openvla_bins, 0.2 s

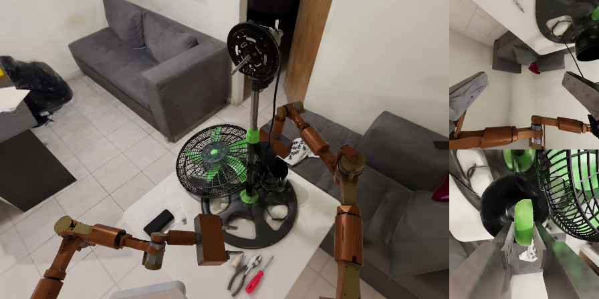R 228 31 1174, 1 63 78, -66 -58 48, 16. L 42 323 863, 84 22 49, -16 -77 62, 78. Base. Head 0 60. Camera 1187, -2 -63 -78

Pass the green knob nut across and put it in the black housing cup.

138 137 138 129 127 130 38 128 128 128 128 128 128 237 128 128 128 128 128
